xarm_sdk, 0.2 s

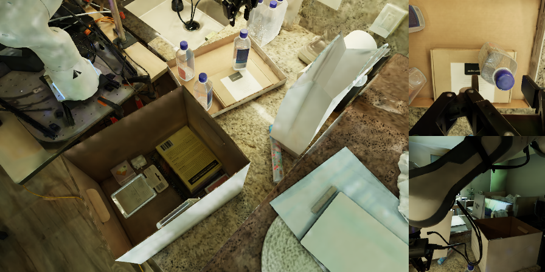R 312 519 250, -1 2 -100, 28 96 2, 56. Camera 756 -140 883, -31 33 -89, 74 68 -1
arm.set_servo_cartesian([311.8, 518.7, 250.1, 178.9, -1.2, 163.6])
arm.set_gripper_position(535)

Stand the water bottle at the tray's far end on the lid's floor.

arm.set_servo_cartesian([327.9, 527.3, 246.0, 180.2, 0.0, 162.1])
arm.set_gripper_position(533)
